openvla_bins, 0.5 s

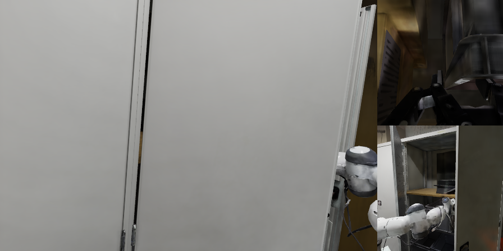R 177 247 1407, -75 46 48, -52 4 -85, 48. Camera 652, 9 -99 -9

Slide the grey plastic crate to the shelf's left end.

128 128 128 128 128 128 140
